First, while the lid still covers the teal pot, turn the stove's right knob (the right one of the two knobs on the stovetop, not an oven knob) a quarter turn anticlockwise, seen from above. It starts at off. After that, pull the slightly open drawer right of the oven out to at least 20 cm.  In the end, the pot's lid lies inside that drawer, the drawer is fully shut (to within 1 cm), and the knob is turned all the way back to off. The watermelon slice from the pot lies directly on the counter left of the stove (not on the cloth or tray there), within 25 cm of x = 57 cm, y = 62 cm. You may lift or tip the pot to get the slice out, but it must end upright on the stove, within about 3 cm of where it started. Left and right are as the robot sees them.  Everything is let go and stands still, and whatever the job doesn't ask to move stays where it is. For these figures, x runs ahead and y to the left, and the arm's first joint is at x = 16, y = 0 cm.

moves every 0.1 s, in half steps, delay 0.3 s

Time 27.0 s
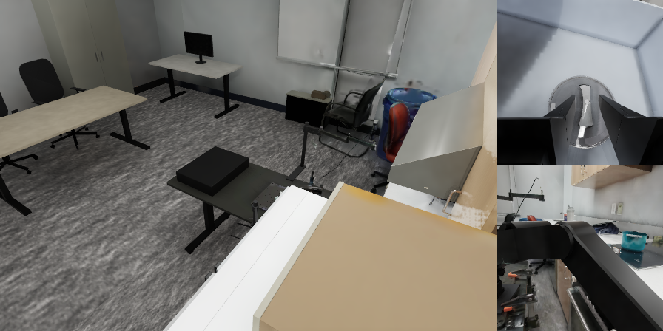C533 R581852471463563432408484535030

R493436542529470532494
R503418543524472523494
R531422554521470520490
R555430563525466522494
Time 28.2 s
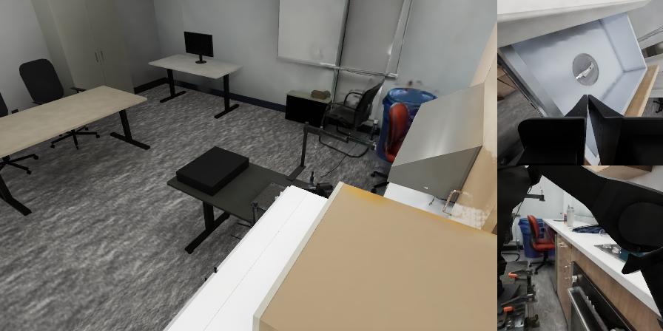C533 R598827503470574440421445471002

R472542599487518463500
R458554601486522457500
R440562593482526452500
R429562583481528453500
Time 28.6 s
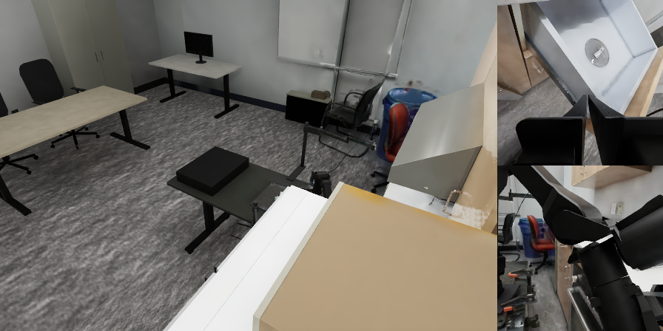C533 R599831523478575438413456478003

R410560560476530454500
R400558543475532455500
R400552512470526462500
R407546489466520472500
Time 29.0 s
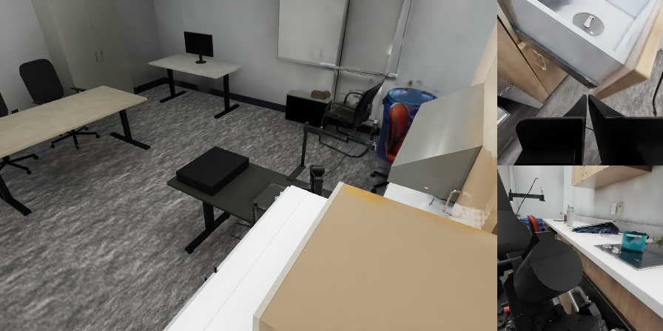C533 R586842541488572432401485501003

R439538458462506484500
R466530437460496492500
R492520437467490497500
R502512450474488500500
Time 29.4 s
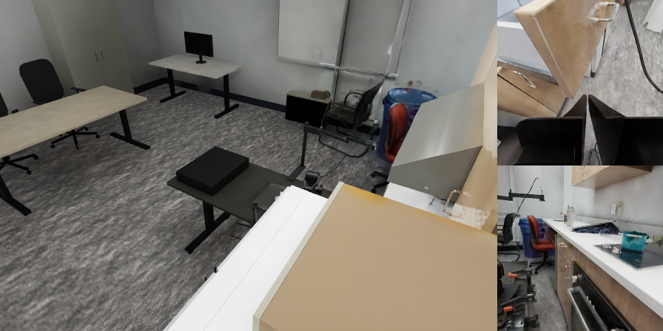C533 R567853542491558419403512519003

R503508475488494500500
R501502490
hold
hold
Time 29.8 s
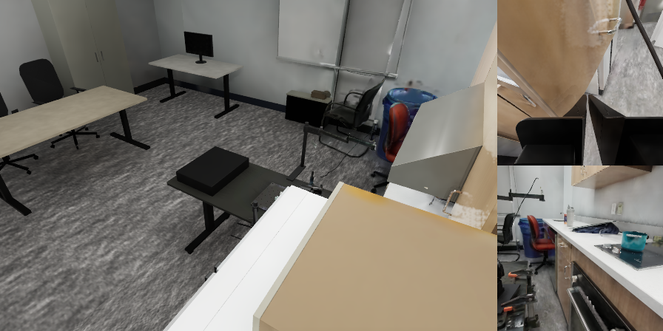C533 R565857531497541409402518511003

hold
R512498493498498501500
R526498484
R531500478500496500500
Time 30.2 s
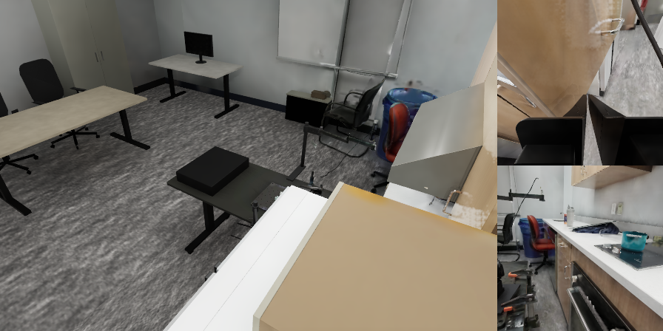C533 R566857531498540409402518510003

R533502477
R543500471499494498500
R561500462499488498500
R574498452499484498500
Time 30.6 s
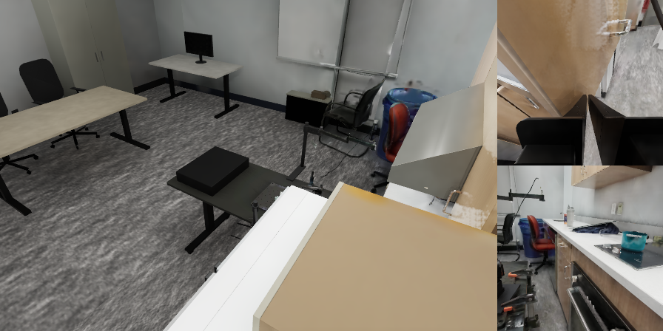C533 R569857528498540408402517510002

R585498448500482500500
R589500446500482500500
R587498447500482500500
R587498447502480499500
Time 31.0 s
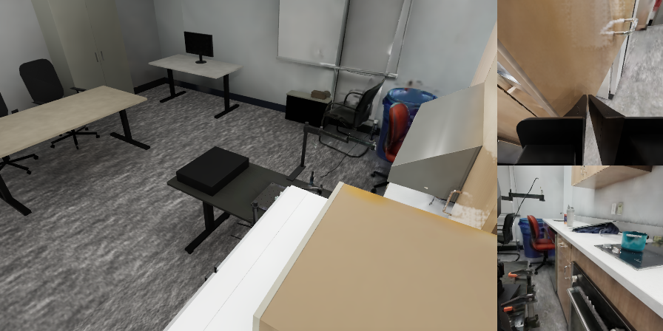C533 R581857520505540408402518502002

R587498447502480499500
R589498446499482498500
R587498447499482498500
R576498456500484500500
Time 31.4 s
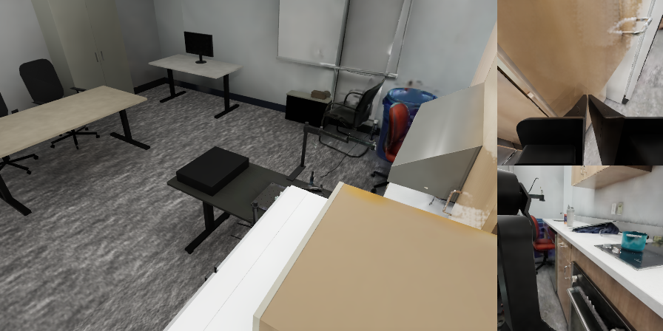C533 R597857509516540410402518491002

R562498464500486500500
R547500473500490500500
R538500477500492500500
R529500482500494500500
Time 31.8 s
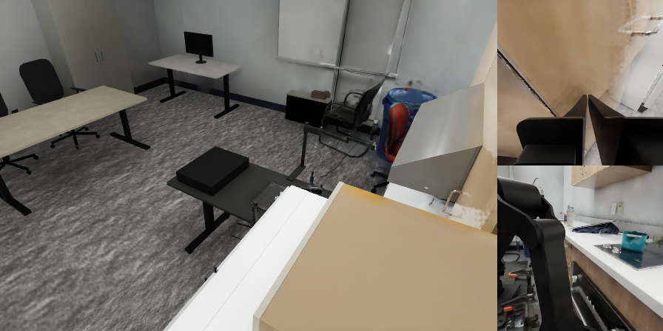C533 R613857500526540412404518480002

R523502488
R515500491500496500500
R515502493
R516500492500496500500
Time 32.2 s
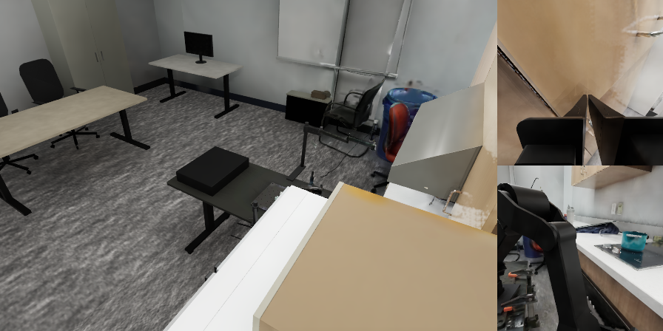C533 R620857496530540414405518475002

R516502492
R511500495
R500500500500500500500
R500500500500500500500
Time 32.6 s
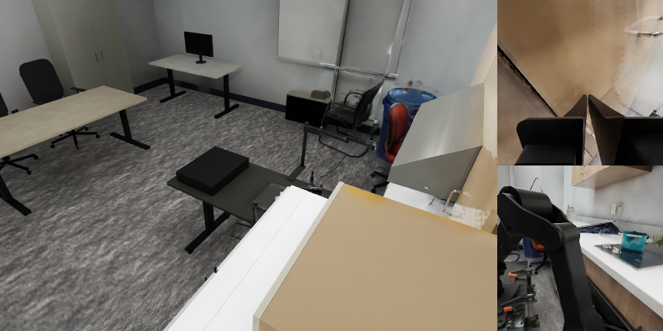C533 R622858495532541414405518473002

R502526511507498503500
R500516507
R501512506
R500512507
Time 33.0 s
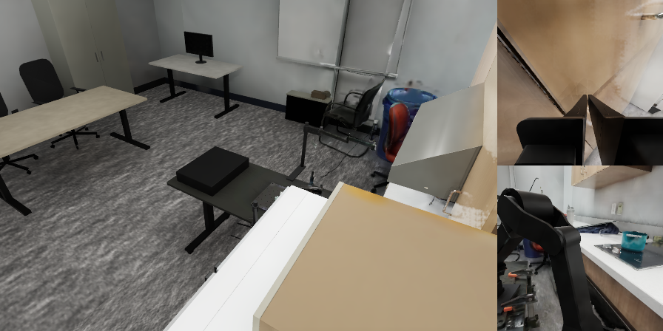C533 R622861497532544416405519474002

R488494507498502501500
R473480510494504501500
R481456538502494511505
R492444564514484522505
R513426583519472531506
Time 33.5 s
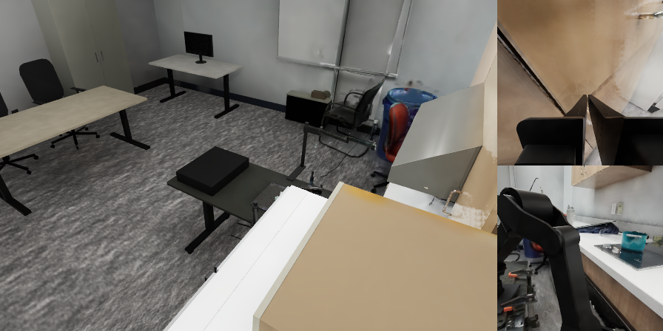C533 R621861498531544416405519475002

R526422592522468536500
R537418595520464537506
R541416594517462536500
R548416593514456534506
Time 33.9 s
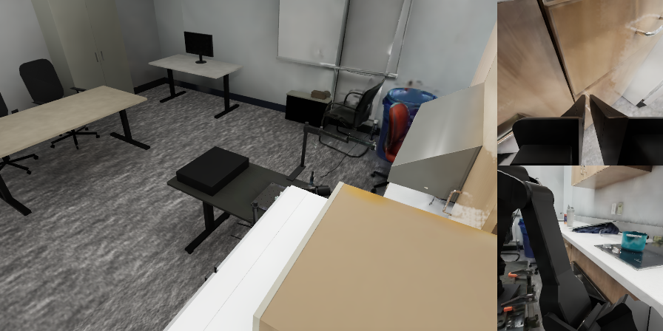C533 R620849511534557425407507463007

R554414591511452533500
R563414588508448533507
R569416586505444532500
R581426579503436531507
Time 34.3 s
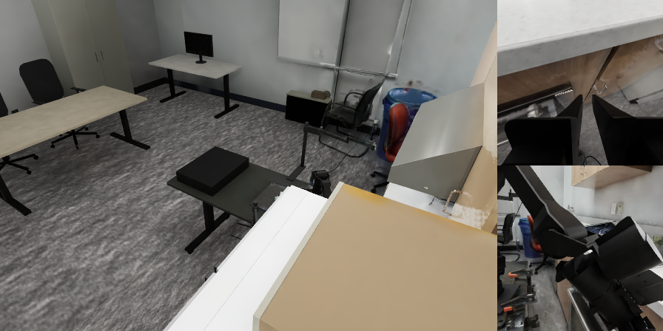C533 R629833530538574444422492437013

R589432577502430529500
R605446567499426524506
R615458561497422523500
R621470555494420518506
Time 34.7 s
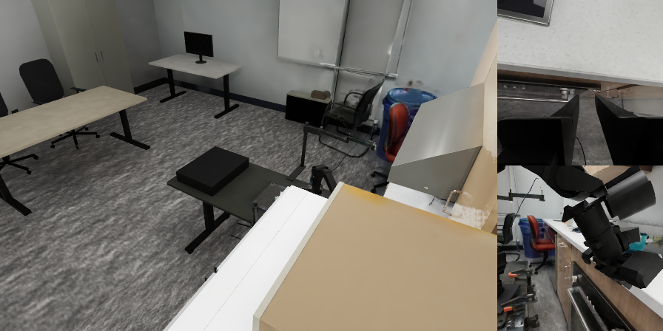C533 R643817547540584464458482411022

R625476555494418513500
R627482551492420510506
R627484551491420505500
R616488548490428499505
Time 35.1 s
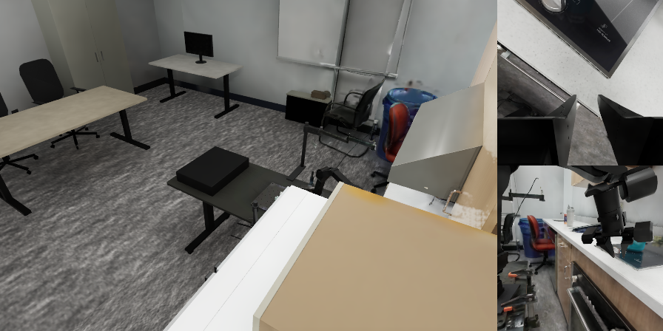C533 R666809559542590486515478403028

R607490545489436497500
R578492532491454496500
R553492521493468497500
R523494507496486498500
